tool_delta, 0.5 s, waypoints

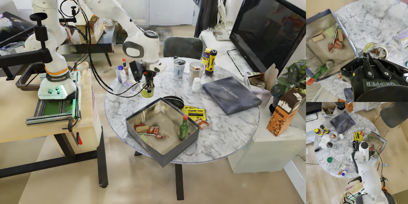R -28 727 883, -5 100 3, -25 -4 97, 9. Camera 907, 0 68 73, 100 1 0

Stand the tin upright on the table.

R503561519504496500491
